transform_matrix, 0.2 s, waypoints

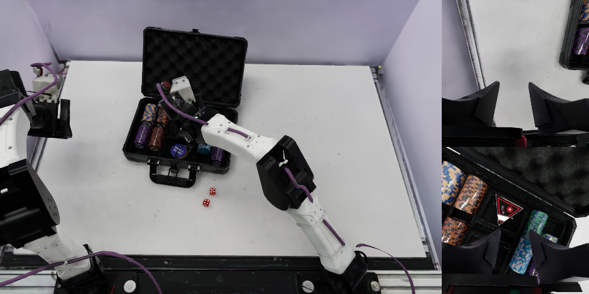R 465 82 72, 76 8 -64, 26 -95 19, 55. L 374 436 151, 56 -7 -83, -11 -99 1, 57. Camera -164 9 954, 52 -1 -85, 0 -100 1
right matrix: 0.592 0.257 0.764 0.465 0.312 -0.947 0.076 0.082 0.743 0.194 -0.641 0.072; gripper: 0.055
left matrix: 0.823 -0.107 0.558 0.374 -0.082 -0.994 -0.071 0.436 0.562 0.013 -0.827 0.151; gripper: 0.057

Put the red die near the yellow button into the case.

right matrix: 0.667 0.045 0.743 0.377 0.106 -0.994 -0.035 0.065 0.737 0.103 -0.668 0.095; gripper: 0.054
left matrix: 0.823 -0.108 0.558 0.374 -0.081 -0.994 -0.073 0.436 0.562 0.014 -0.827 0.151
